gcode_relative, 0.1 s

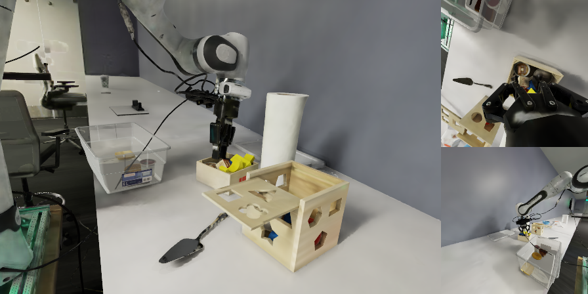R 546 57 81, -21 -18 -96, 74 62 -28, 43. Camera 209 -628 359, 42 85 -31, 90 -43 5

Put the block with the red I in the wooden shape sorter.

G91 G1 X-0.5 Y-0.7 Z-2.8 A0.0 B0.0 C0.0 S43.6
